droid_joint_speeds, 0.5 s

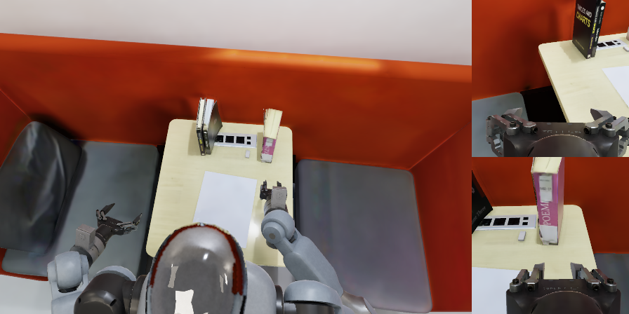R joints -63 55 1 131 69 -41 66, 438 -165 111, 73 0 -68, -1 -100 -1, 40. L joints 110 -80 -73 -135 -13 33 45, 293 333 130, 78 -21 -59, -27 -96 -1, 103. Camera -6 -45 1220, 44 2 -90, 7 -100 2

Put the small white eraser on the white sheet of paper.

[0.64, 0.62, -0.38, -0.76, 0.14, 0.13, 0.47, 0.61, 0.00, 0.00, 0.00, 0.00, 0.00, 0.00, 0.00, 0.00]
